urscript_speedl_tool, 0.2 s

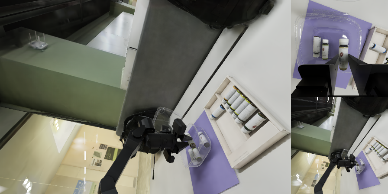R -373 306 429, 4 98 22, 99 -7 13, 20. Camera 390, -45 13 88, 29 96 0

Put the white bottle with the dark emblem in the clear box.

speedl(in_tool([-0.010, -0.024, 0.010, -0.04, -0.06, 0.13]), a=5)
rq_move(215)
